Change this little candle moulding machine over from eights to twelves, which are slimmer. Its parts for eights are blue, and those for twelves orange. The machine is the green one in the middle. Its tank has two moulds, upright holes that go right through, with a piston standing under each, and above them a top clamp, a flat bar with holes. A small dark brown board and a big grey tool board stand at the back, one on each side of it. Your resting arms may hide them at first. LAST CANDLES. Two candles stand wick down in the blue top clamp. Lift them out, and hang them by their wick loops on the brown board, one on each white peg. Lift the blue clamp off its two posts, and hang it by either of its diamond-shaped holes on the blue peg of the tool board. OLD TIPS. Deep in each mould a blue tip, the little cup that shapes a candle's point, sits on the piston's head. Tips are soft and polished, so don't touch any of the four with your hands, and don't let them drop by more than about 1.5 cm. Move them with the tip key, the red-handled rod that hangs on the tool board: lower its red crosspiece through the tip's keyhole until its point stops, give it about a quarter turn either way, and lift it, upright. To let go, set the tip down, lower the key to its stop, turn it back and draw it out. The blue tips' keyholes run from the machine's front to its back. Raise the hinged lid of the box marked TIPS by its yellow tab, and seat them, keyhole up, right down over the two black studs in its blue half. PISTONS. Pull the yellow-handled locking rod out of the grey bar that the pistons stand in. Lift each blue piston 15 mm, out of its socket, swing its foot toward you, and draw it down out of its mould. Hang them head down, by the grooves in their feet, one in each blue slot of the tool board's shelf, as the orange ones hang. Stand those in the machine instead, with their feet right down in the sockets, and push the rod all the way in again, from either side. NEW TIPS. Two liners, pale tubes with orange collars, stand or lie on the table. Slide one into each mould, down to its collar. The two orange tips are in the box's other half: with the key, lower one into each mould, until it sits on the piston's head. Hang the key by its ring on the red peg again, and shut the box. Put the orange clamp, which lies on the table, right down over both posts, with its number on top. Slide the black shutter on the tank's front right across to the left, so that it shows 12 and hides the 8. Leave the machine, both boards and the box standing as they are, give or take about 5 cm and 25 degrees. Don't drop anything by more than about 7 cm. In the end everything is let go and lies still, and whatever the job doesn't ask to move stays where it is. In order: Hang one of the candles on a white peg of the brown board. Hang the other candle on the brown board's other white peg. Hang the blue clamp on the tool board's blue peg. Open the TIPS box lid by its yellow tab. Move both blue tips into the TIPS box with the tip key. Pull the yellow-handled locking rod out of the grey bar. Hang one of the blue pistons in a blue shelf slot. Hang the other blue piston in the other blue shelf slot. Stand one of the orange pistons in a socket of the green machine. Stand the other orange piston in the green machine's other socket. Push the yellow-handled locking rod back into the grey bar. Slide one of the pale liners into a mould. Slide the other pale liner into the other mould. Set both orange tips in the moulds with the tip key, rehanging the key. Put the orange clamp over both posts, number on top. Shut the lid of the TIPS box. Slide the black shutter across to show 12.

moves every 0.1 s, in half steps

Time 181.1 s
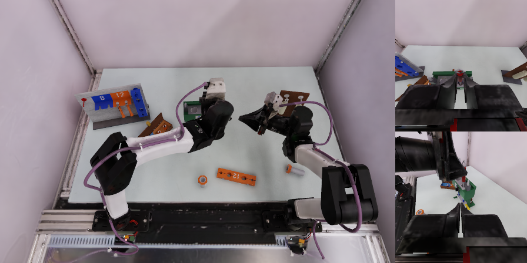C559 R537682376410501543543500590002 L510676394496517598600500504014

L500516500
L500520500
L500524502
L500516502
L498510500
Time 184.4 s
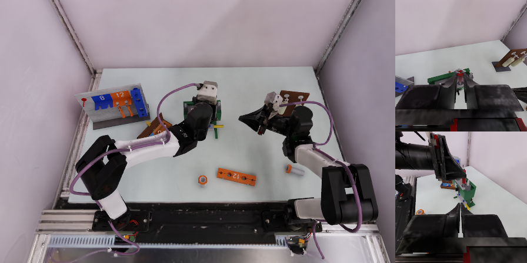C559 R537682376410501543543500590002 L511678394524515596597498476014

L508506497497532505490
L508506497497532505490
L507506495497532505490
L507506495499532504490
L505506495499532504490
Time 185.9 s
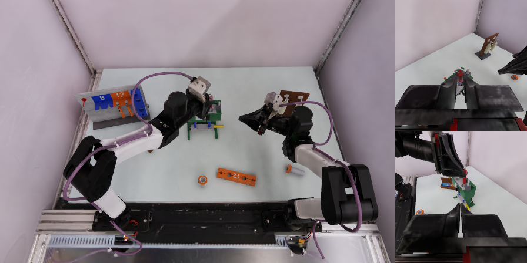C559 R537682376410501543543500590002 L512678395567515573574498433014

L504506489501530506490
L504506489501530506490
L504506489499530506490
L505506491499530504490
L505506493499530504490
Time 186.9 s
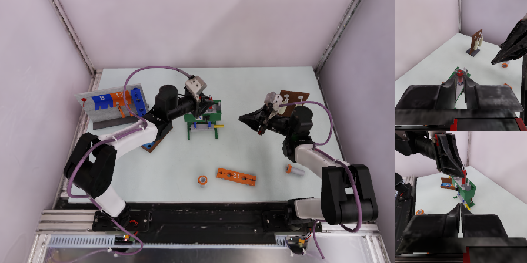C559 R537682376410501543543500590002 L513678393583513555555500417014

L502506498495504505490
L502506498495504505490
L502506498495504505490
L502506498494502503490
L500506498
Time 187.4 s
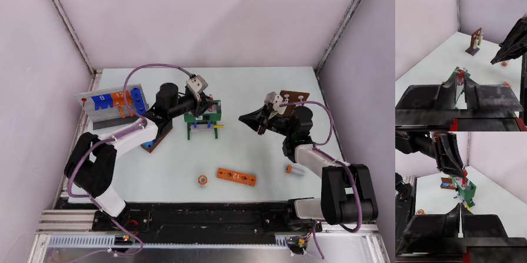C559 R537682376410501543543500590002 L513678394583516553554501416014

L500506498
L500506498
L500506498
L500506498
L500504498
L500502498
hold
L500500498
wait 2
L498496498
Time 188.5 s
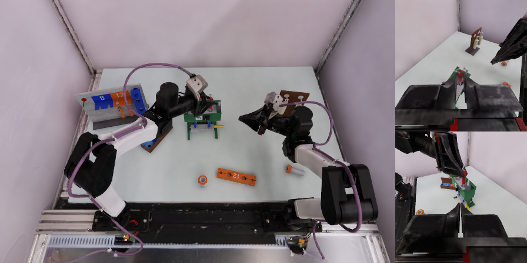C559 R537682376410501543543500590002 L513678394583516553554500416014

L498492498
L498488498
L498484498
L498480498
L498478498
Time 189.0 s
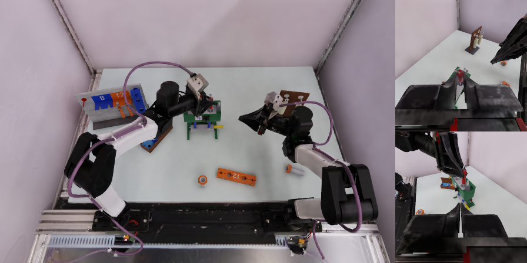C559 R537682376410501543543500590002 L513678394583518553553500416014

L498478500
L498478500
L498478500
L498476500
L498478500
L498478500
L498478500506500497490
L498478500506500497490
L498478500506500497490
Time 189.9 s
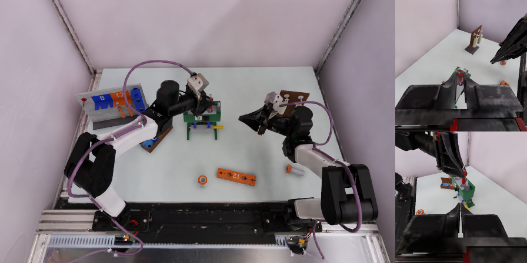C559 R537682376410501543543500590002 L513678393583519552553499415014

L500478500506500497490
L500480500506500497490
L500480500506500497490
L500480502506500497490
L500480502505500495490
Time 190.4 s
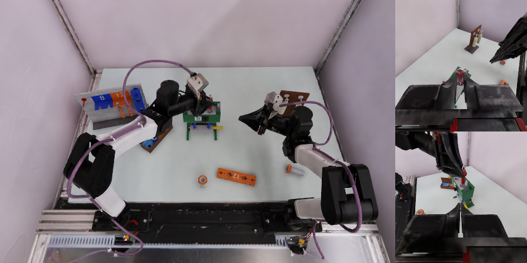C559 R537682376410501543543500590002 L513678393583520552553498415014

L501480504505500495490
L501480504507500495490
L501480504508500497490
L503480504508500497490
L503482504508500497490
L503484504506500497490
L503486504506500497490
L503486504506500497490
L503486504506500497490
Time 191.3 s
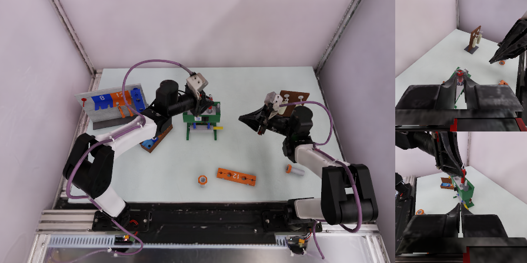C559 R537682376410501543543500590002 L512677393583519552553498415014

L501488504506498497490
L501490504
L501492504
L501494504
L501494504
L501496504
L501496504
L501496504
L501496504
L501496504
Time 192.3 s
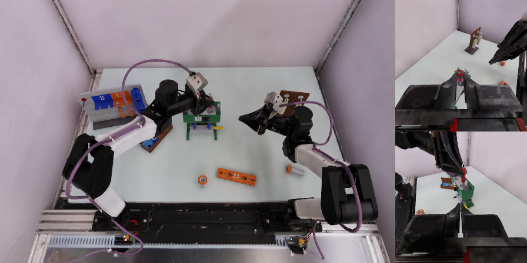C559 R537682376410501543543500590002 L513676393584518552553499415014

L501496504
hold
hold
hold
hold
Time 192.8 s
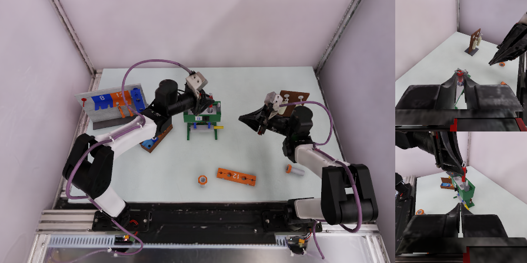C559 R537682376410501543543500590002 L513676393584517552553499415014

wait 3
L500498502
L500492502
L501486504
L501480506
L501472504
L500468502
L500468500
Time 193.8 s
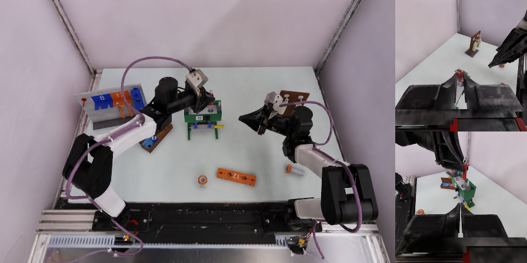C559 R537682376410501543543500590002 L513673394584516552553499415014

L500468498
L499464496
L497462496
L495462495
L495462495
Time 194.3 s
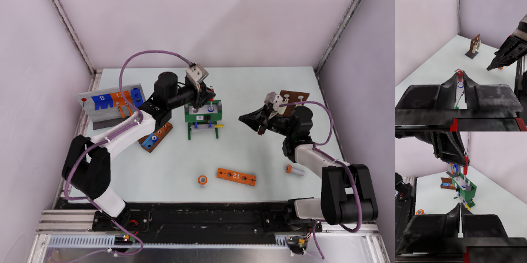C559 R537682376410501543543500590002 L513667395584515553554499416014

L497466494
L497470492497502505490
L497472492493502505490
L494478489489502508490
L494496487485504510490
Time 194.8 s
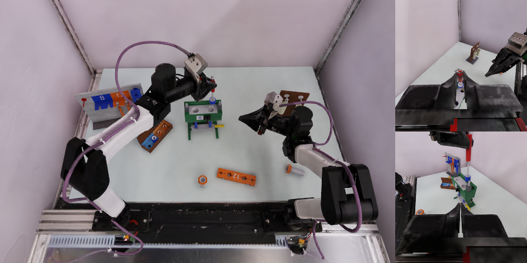C559 R537682376410501543543500590002 L514656396584510554554502416014

L494514485485504510490
L493530483484504513490
L494536485484502513490
L494534485485502510490
L496530486487502510490
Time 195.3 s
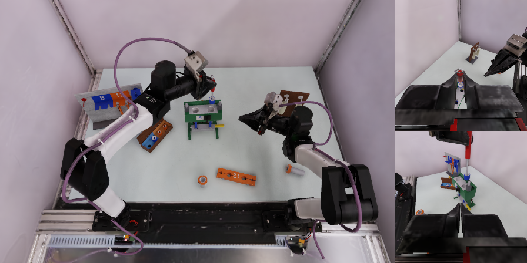C559 R537682376410501543543500590002 L514655395584512554554501416014

L496526486489502508490
L496522488491502507490
L497518492493502505490
L499512494494502503490
L501508496
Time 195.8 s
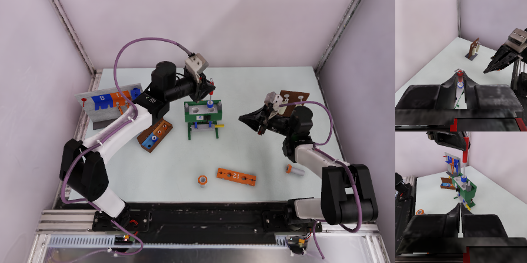C559 R537682376410501543543500590002 L513658394583517553554500416014

L502502498
hold
hold
hold
L502490471
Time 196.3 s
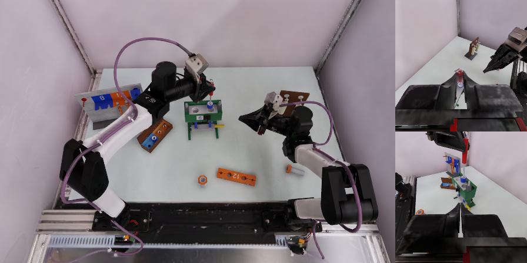C559 R537682376410501543543500590002 L513659394583518552553499415014

L500482445500500502490
L469478440500502510490
L441488442497502519490
L432512466493500523490
L424538477488504528490
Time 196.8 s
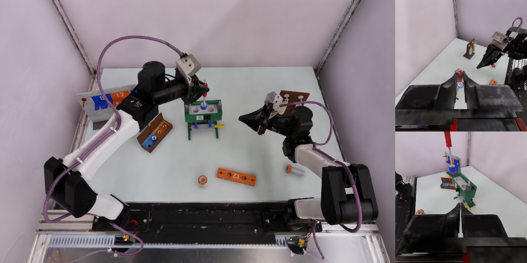C559 R537682376410501543543500590002 L507649384584517551552504414014

L418546482486506530490
L424540479488510526490
L424542477491512524490
L428548478493516521490
L439556483491518520490
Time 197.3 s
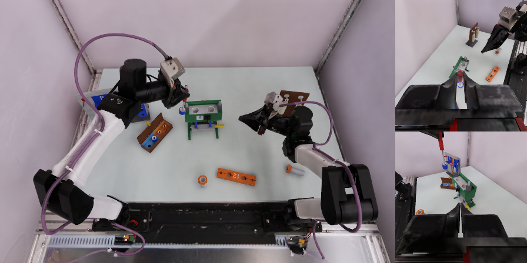C559 R537682376410501543543500590002 L490654383582531549549508413014

L444576492489518520490
L451592495487520518490
L457594496486520514490
L455610499483520511490
L453626497479520509490
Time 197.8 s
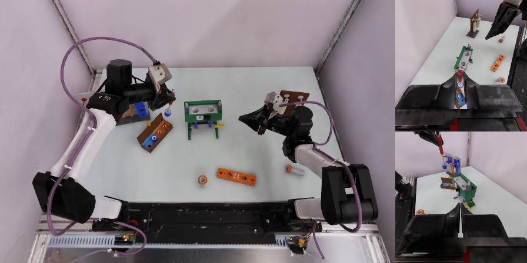C559 R537682376410501543543500590002 L479661384582537544542513410014

L457628494477518508490
L454624489478518501490
L453616483479520497490
L454608479481520495490
L452606475482518489490
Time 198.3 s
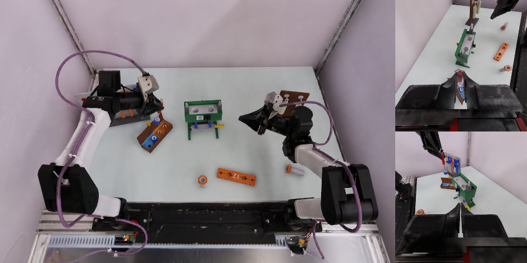C559 R537682376410501543543500590002 L469674385583540539538510408014

L453606467483518482490
L456598464483516480490
L452590461486514472490
L453582456491512467490
L454576452490510463490
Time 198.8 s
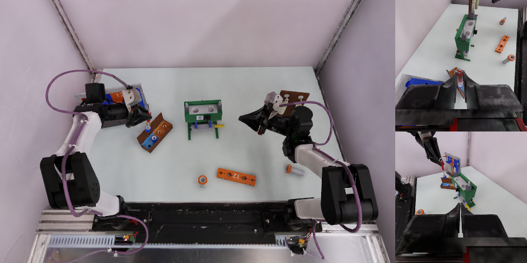C559 R537682376410501543543500590002 L454687383587533537536508407014

L465570453492506463490
L477558457494504462490
L489550455495504464490
L492542463495502466490
L500532472494504473490
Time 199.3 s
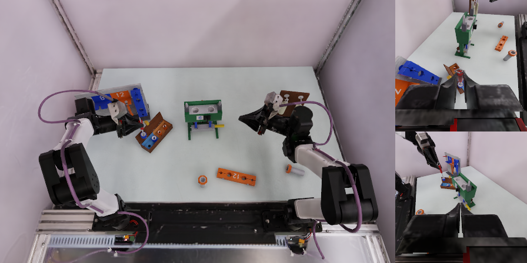C559 R537682376410501543543500590002 L447694379590522539538508408014

L508534473488504475490
L513536476487504480490
L515540476483504480490
L513544476483504482490
L511544478483504482490
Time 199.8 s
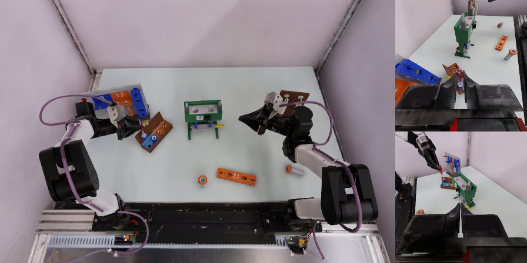C559 R537682376410501543543500590002 L447696379590519538537509408014

L511544478483502482490
L513538476483502482490
L513532476483502482490
L511526478483502484490
L509526478482502485490
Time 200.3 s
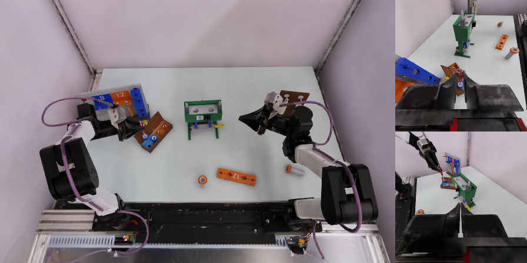C559 R537682376410501543543500590002 L447698379591518538537510407014

L509526478482502485490
L511526478481502483490
L509522478482500485490
L509512480486500488490
L506500487493500493490
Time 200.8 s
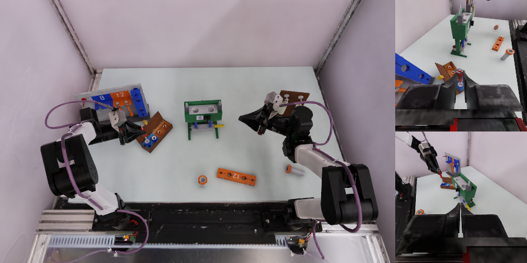C559 R537682376410501543543500590002 L448702376592515536537502407014

L503494495495500495490
L502496498
hold
hold
hold
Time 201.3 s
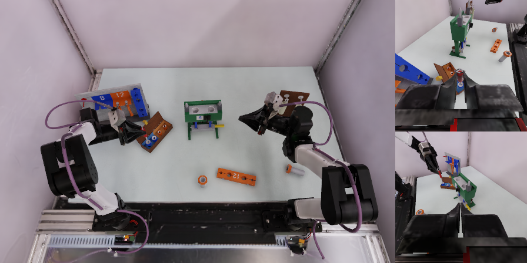C559 R537682376410501543543500590002 L448702376592514536537499407014

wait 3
L498506500
L498514502
L498520500
L500528500
L498524502
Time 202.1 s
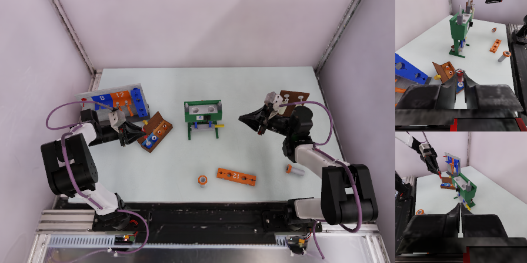C559 R537682376410501543543500590002 L448703375592514536537497407014

L499522504
L497518507
L499520506
L499522504
L499522504
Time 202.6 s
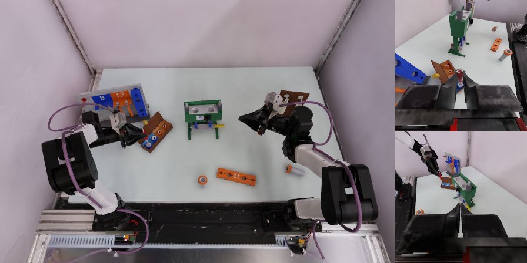C559 R537682376410501543543500590002 L448706375592514536537496407014

L497522507
L497518507
L497514507
L499514504
L499514504505500505490
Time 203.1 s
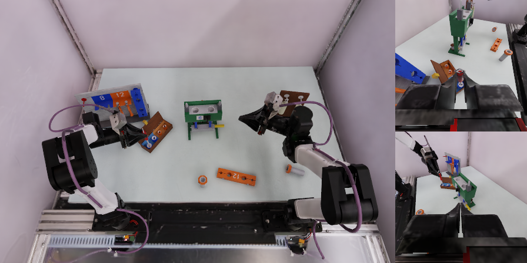C559 R537682376410501543543500590002 L448707375592513536537496407014

L499514504
L497514505503500506490
L497514505
L499512504
L496512503
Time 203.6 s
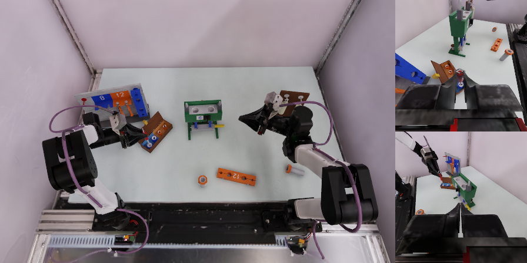C559 R537682376410501543543500590002 L448707375593512536537498407014

L498512502
L496512503
L498510502
L496510503
L496510503
L496510503
L496510503
L496510503
L496510503499498506490
L497508505499498508490
L495508505500498510490
L495506505500498510490
L496500503499498506490
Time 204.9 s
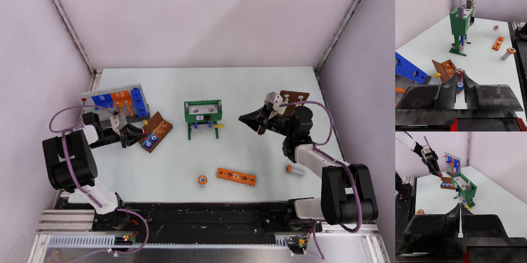C559 R537682376410501543543500590002 L448708376592513537537499407014

hold
L498500500
L498500500501496504490
L498498500501492504490
L500498498501490504490
L500498500500486502490
L498498502496484503490
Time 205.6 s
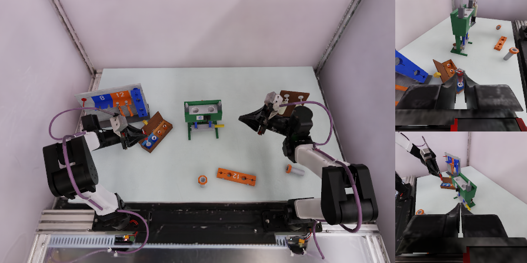C559 R537682376410501543543500590002 L448708376591513540540501408014

L499498504496482501490
L497498507494480501490
L497498507494478499490
L497498507492478499490
L497498507492476499490
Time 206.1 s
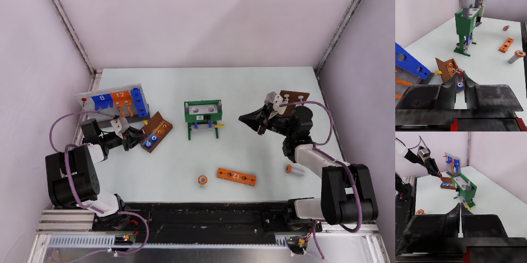C559 R537682376410501543543500590002 L448708376586513549549502413014

L495500507494476499490
L495500505494476499490
L495500505494476499490
L497500505494476499490
L496500503496476499490
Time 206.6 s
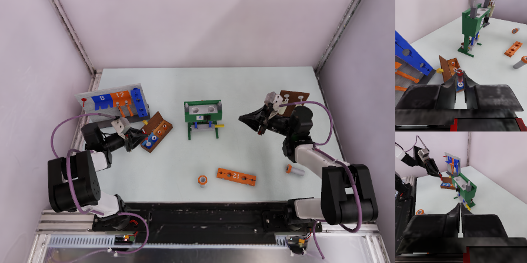C559 R537682376410501543543500590002 L448708376580514558558502419014

L496500503496476499490
L496500503496476499490
L496500503496478499490
L496500503496478499490
L496500501495478497490
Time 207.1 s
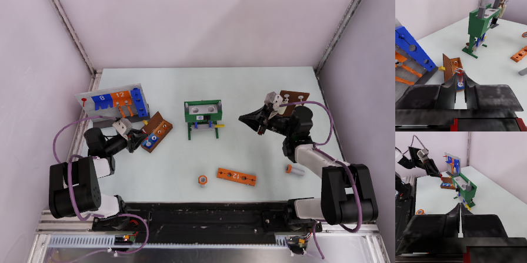C559 R537682376410501543543500590002 L448708377572514568569501427014

L496500501497478496490
L496500501498478498490
L496500501498478498490
L496500501498480498490
L496500501498480498490
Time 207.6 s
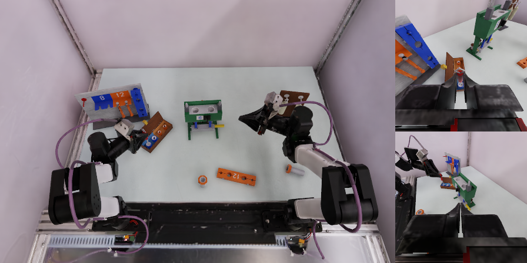C559 R537682376410501543543500590002 L448708377563514576577501436014

L496500501497480496490
L498500500498478498490
L498500498498484498490
L498500498498490498490
hold
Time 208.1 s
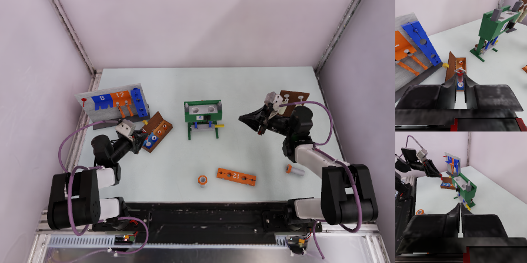C559 R537682376410501543543500590002 L447708377555514582583501444014

hold
hold
hold
L501500496
L501500496
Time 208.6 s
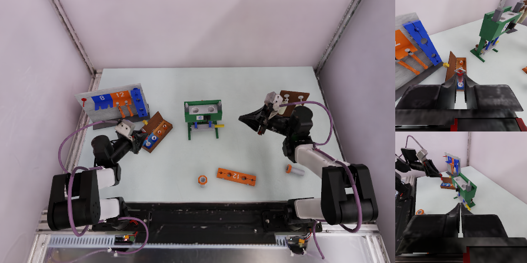C559 R537682376410501543543500590002 L447708377554514583584500445014

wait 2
L504500497
L506500497
L504500497
L504500497500498500490
L502500500500490500490
L502500500500486498490
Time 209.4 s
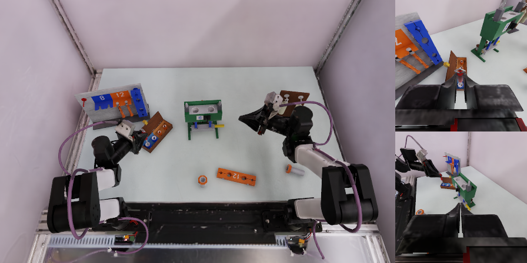C559 R537682376410501543543500590002 L447708377552515584585501447014

L500500500500482498490
L496500503499480496490
L496500503499478496490
L496500503497478496490
L497500505497478496490
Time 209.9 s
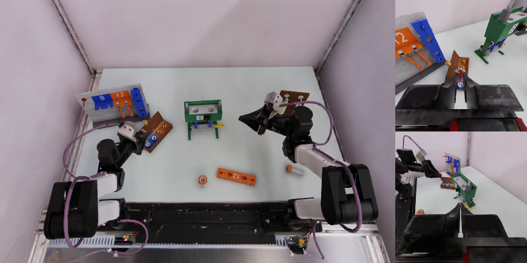C559 R537682376410501543543500590002 L447708377543515589590502456014

L495500505497478494490
L493500505499478494490
L492500503499476494490
L494500503499478496490
L494500503499478496490
